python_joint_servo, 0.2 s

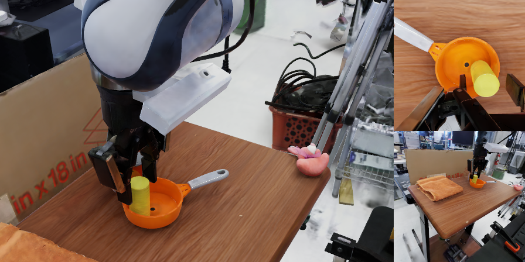R joints -1 29 2 -112 -3 141 1, 616 6 61, 0 0 -100, -3 100 0, 53. Camera 251 411 491, 47 -71 -53, -84 -55 0
arm.servo_j([-0.022, 0.508, 0.029, -1.963, -0.046, 2.466, 0.009])
arm.gripper.move(0.053)

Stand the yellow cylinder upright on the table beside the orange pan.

arm.servo_j([-0.022, 0.525, 0.027, -1.964, -0.049, 2.485, 0.009])
